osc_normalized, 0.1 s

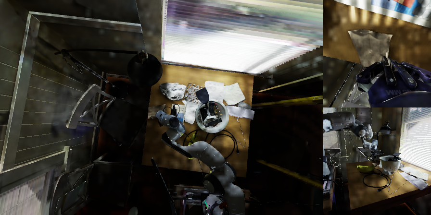R 633 475 37, 8 33 -94, -98 -14 -13, 9. Camera 622 448 1380, 8 0 -100, 6 -100 0

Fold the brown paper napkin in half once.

[-0.144, 0.000, 0.027, -0.002, 0.001, -0.016, 1.00]
